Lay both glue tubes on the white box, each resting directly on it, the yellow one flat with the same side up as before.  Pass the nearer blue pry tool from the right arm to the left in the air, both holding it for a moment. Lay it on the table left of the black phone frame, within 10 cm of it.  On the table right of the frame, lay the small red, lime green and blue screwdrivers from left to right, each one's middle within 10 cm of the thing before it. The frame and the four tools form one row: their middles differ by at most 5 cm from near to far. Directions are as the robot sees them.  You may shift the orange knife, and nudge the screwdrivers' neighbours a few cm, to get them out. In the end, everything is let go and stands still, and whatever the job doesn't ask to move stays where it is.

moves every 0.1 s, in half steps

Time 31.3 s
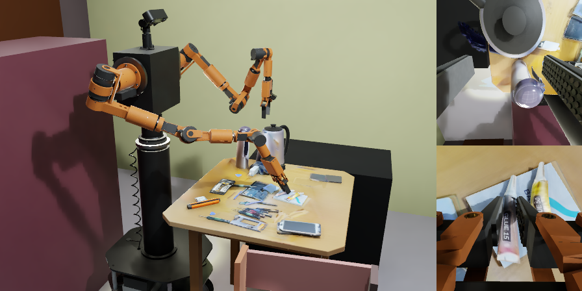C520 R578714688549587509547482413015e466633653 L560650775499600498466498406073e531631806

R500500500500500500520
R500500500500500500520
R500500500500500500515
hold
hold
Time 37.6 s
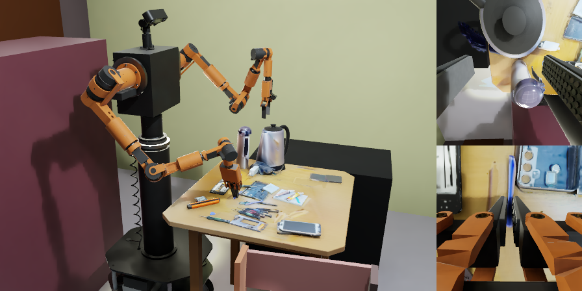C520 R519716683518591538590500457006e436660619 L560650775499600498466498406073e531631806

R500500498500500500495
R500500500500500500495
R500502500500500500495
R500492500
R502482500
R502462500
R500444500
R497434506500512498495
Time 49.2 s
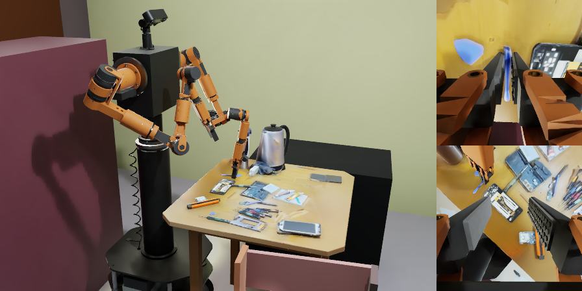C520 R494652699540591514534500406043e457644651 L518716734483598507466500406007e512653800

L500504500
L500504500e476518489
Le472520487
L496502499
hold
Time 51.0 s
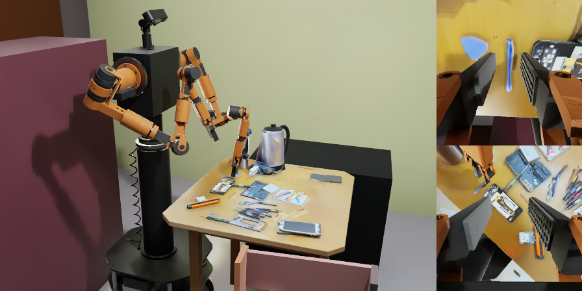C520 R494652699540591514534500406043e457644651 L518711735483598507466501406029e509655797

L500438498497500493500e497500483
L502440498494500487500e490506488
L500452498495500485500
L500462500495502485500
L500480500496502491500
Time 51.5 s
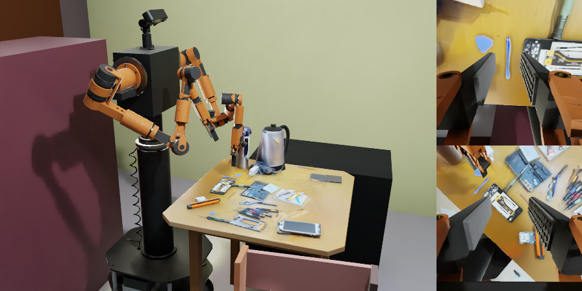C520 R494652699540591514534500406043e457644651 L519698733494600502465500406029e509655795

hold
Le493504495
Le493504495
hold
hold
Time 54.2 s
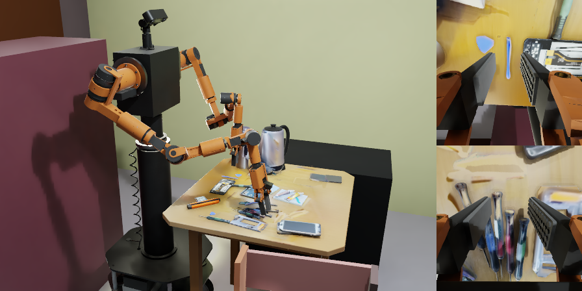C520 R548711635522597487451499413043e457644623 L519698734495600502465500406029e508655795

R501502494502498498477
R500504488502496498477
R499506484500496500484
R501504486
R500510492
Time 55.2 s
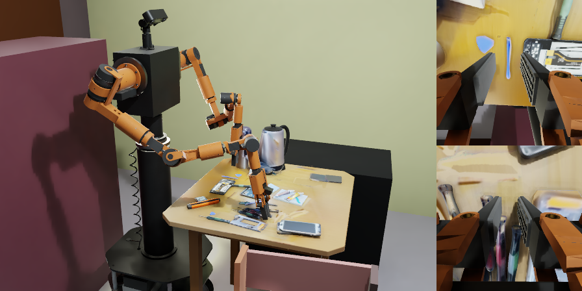C520 R548716632523597488453500412019e455646623 L519698734495600502465500406029e508655795

R503508507
R502504509
R502500511
R502500511
R502500509
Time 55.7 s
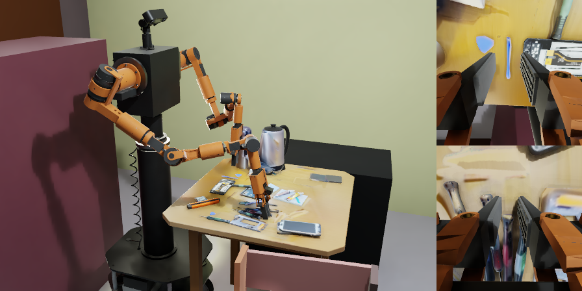C520 R549716634523597488453500412019e455646625 L519698734495600502465500406029e508655795

R499500504
R495500503
R493502503
R495502503e492510511
Re494508511
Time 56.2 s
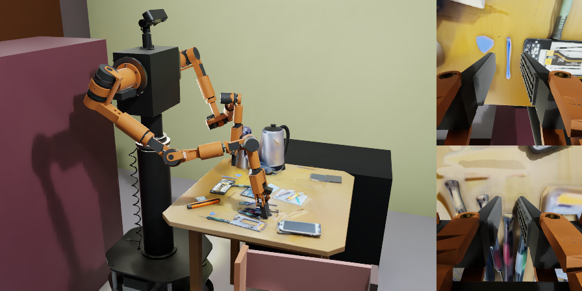C520 R549716634523596488453500412019e455647626 L519698734495600502465500406029e508655795

R497500504
R496500501
R493500503
R493500503
R496500501
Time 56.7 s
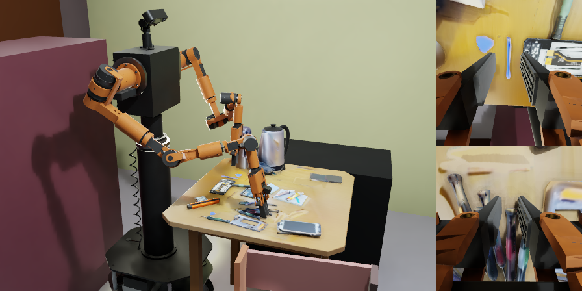C520 R547716636523596488454500411019e454647627 L519698734495600502465500406029e508655795

hold
R498500502
R496502501
R495502503
R495500503
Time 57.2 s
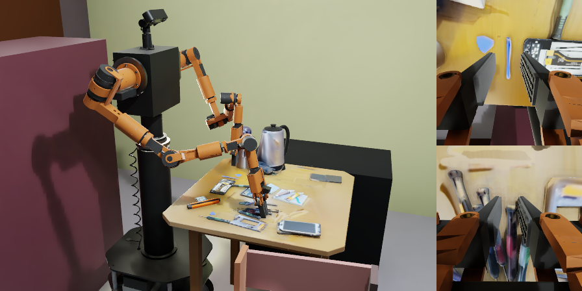C520 R547716636523597488454501411019e454648627 L519698734495600502465500406029e508655795

R496500501
hold
hold
hold
hold
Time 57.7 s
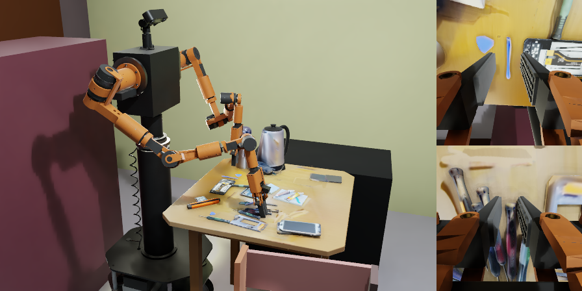C520 R546716637523597488454501411019e453648627 L519698734495600502465500406029e508655795

hold
R500500500500498500481
R500500500500498500481
R500500500500500500490
R500500502500500500490
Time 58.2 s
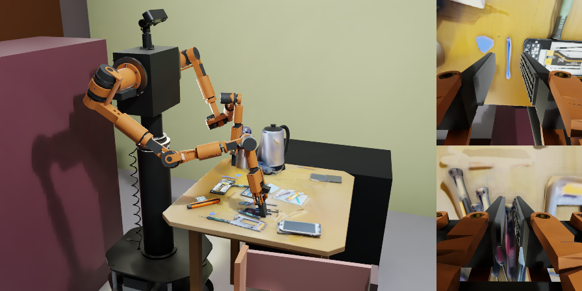C520 R546716637524596488454501411011e453648627 L519698734495600502465500406029e508655795

R500500502500500500490
R498492500
R500482500
R500460500
R500444500
R492442511500498498490
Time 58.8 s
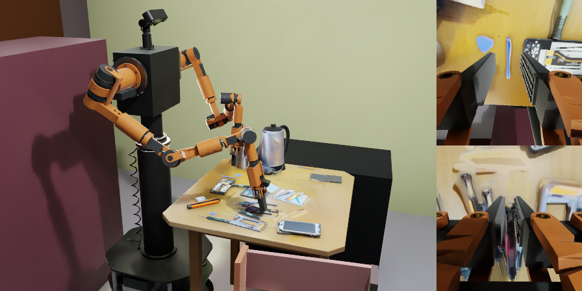C520 R546707637524596488454500411011e454647626 L519698734495600502465500406029e508655795

R481446523
R476456528500498500490
R476466530500496500490
R487484516
R495496505
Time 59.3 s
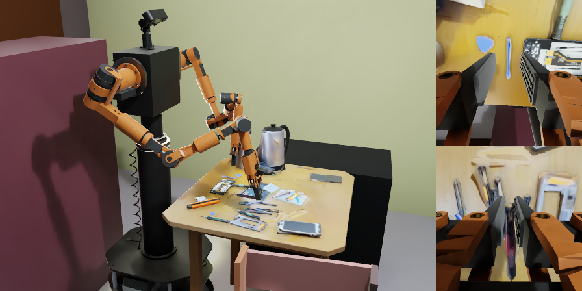C520 R541699642524596489456501410011e453648627 L519698734495600502465500406029e508655795

R500500500
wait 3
R484510521e492510511
R439536572497498504490e465536532
R387556631495494503490e436558559
R359556664498492502490e415568571
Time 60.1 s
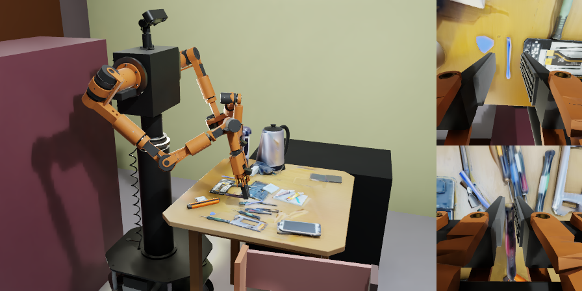C520 R525706660524596487457498410011e446655634 L519698734495600502465500406029e508655795

R360542657502492500490e418556568
R402522608504494501490e442536546
R459508545e474514519
R493502507
hold
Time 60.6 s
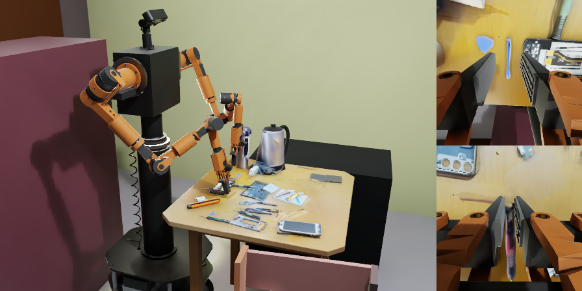C520 R509711679524597490461500408011e435662643 L519698734495600502465500406029e508655795

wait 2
R500504500
R500508500
R500508500
R500508500
R500508500
R500508500e503500486
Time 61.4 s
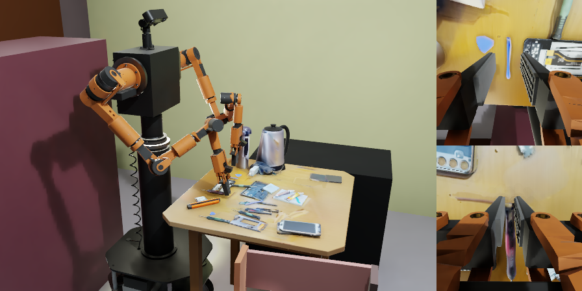C520 R509713679523597490461500408011e435663643 L519698734495600502465500406029e508655795

R500506502e505500485
R500504498
R500504500
R500506500
R500504500
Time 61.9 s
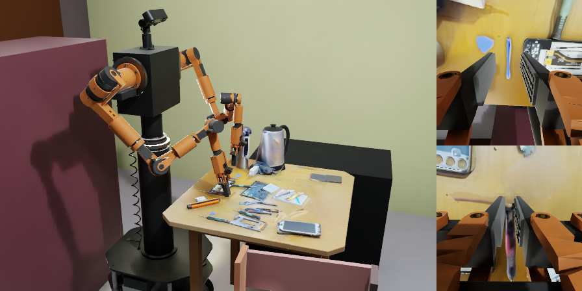C520 R509714679524597490461500408011e435662641 L519698734495600502465500406029e508655795

R500504500
R500504500
R500504500e505498487
R500504500e505498485
R500506500
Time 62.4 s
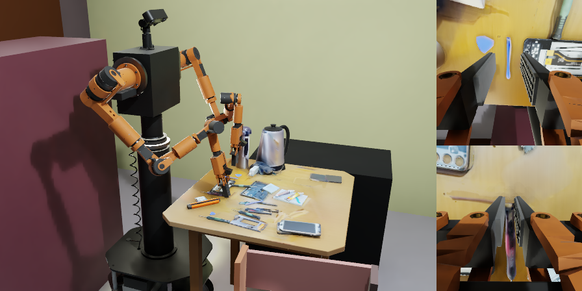C520 R509715679524597490461500408011e436662640 L519698734495600502465500406029e508655795

R500506500
R500504500
hold
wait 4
R500502500500500498532
R500502500500500498532
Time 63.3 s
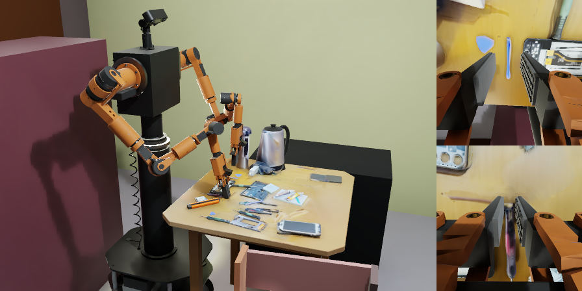C520 R509716679524597490461500408023e435663640 L519698734495600502465500406029e508655795

R500500500500500500528
R500500500500500500509
hold
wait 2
R500490500
R500482500
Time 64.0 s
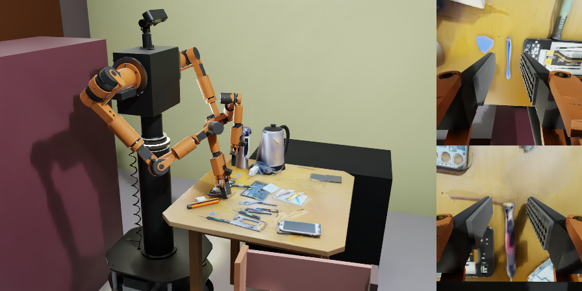C520 R508715679524597490461500408041e435662639 L519698734495600502465500406029e508655795

R500462500
R502444500
R501442484
R498446469502498502500
R499456465e525484466
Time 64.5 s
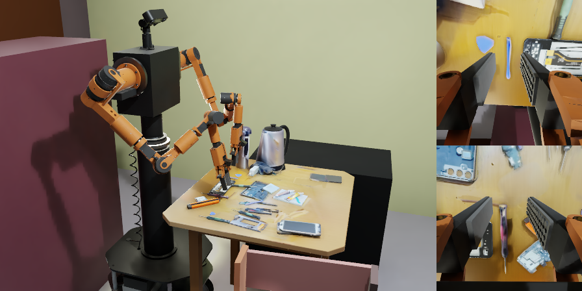C520 R508702675523597491461501408041e440659638 L519698734495600502465500406029e508655795

R499466461501500504500e521486463
R499482475
R499496494
R500502500
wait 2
R501510474e492504480
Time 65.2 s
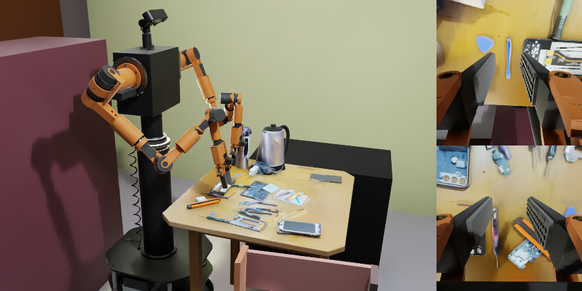C520 R508699670522597491461500408041e441658631 L519698734495600502465500406029e508655795

R499534408501496504500e472512432
R495556336502496509500e449514382
R486560296502500509500e431510361
R478546304503502507500e429502372
R479524364e447496415
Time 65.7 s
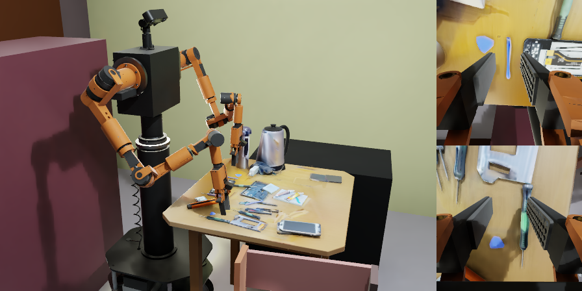C520 R505710629516598493464500407041e429660606 L519698734495600502465500406029e508655795

R491508441e476498465
R498502487
hold
hold
hold
R501504504500498500488
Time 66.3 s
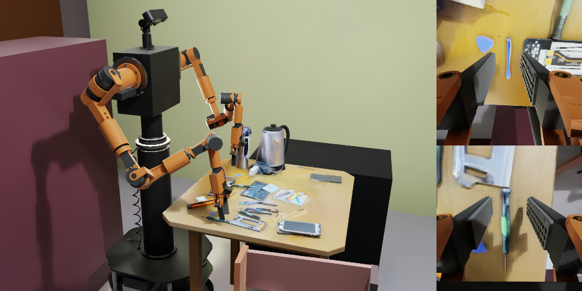C520 R504711625516598493463499407039e427660602 L519698734495600502465500406029e508655795

R501506506498498500488
R501506506498500500491
R502506509
R501506504
R500508502
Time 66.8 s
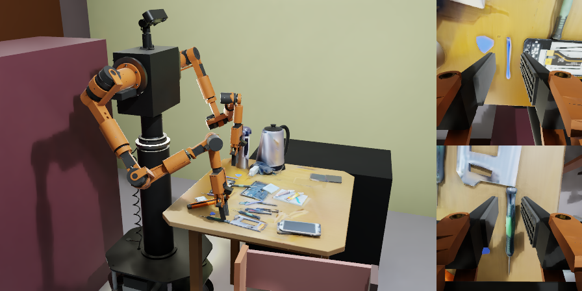C520 R505712627516598493464499407027e427660603 L519698734495600502465500406029e508655795

R500508500
R500508500
R500506500
R500506500
R500506500
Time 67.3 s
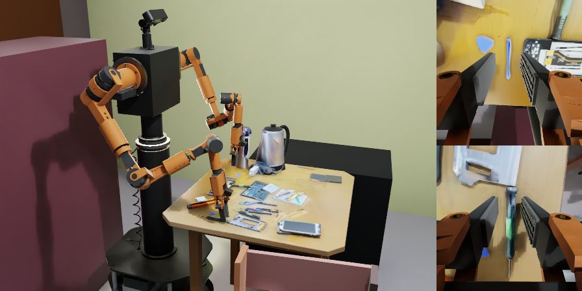C520 R505714627516598493464499407027e426660604 L519698734495600502465500406029e508655795

R500506500
R500504500
R498504500
R500504500
R500506500
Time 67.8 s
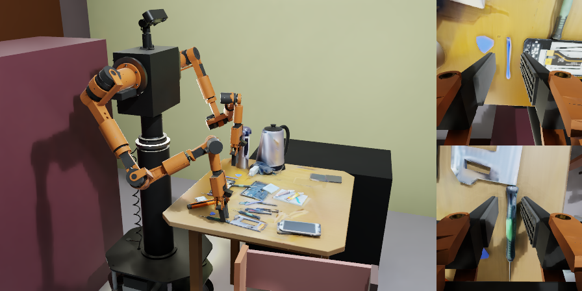C520 R505715627516598493464499407027e426661604 L519698734495600502465500406029e508655795

R500506500
R500506500
R500504498
R498504498
R500504500
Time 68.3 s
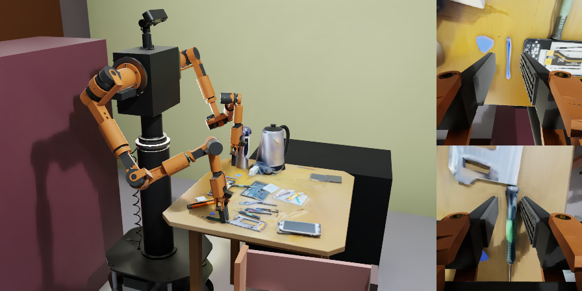C520 R505717627516598493464499407027e425661604 L519698734495600502465500406029e508655795

hold
hold
hold
hold
R500500500500500498473
R500500500500500498473
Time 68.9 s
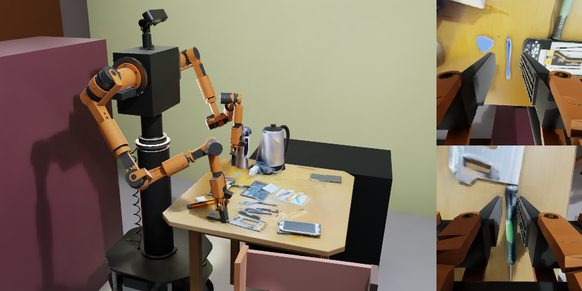C520 R505717627517598493464500407013e425661604 L519698734495600502465500406029e508655795

R498500500500500500483
R500500500500500500492
R500500500500500500492
R500500500500500500492
R500490500
R500482500
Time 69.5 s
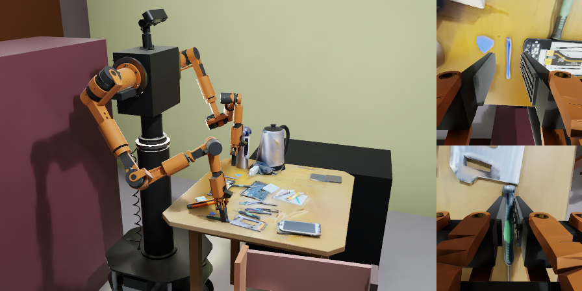C520 R505716627517598493464499407009e425661604 L519698734495600502465500406029e508655795

R500462500
R500444500
R503442515
R506446532
R507456538
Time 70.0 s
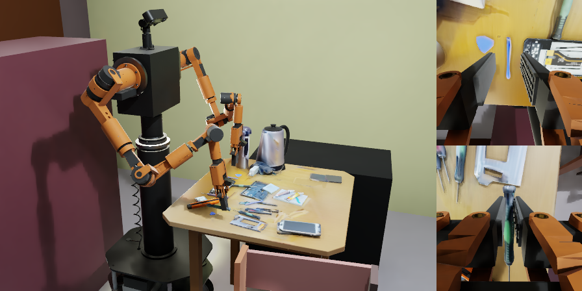C520 R505703631516598493464499407009e431658605 L519698734495600502465500406029e508655795

R507464538
R504482523
R501494506
hold
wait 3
R506508523e507502516
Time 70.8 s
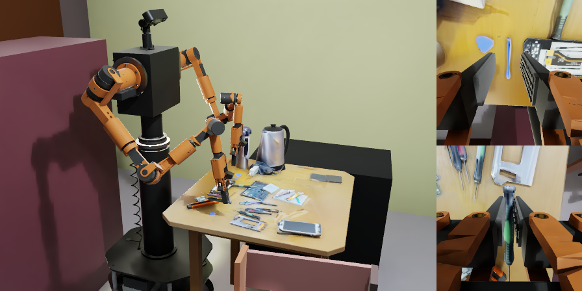C520 R506700635517598493464499407009e436657610 L519698734495600502465500406029e508655795

R516524578502502502492e520506555
R523538637e533508596
R523540669502502500492e533504616
R516530660e526500611
R508516609498498498492e516496576
